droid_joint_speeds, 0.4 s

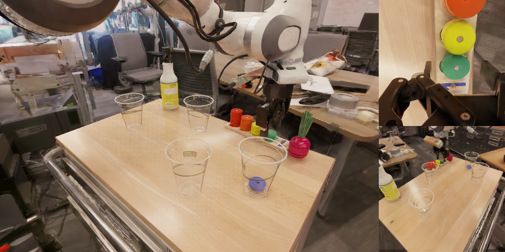R joints -7 60 -5 -55 5 116 84, 778 -126 36, 0 0 -100, 100 -8 0, 69. Camera 216 -332 355, 64 61 -47, 68 -73 -2

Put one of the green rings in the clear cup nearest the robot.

[0.00, 0.00, 0.00, 0.00, -0.01, 0.00, 0.00, 0.67]
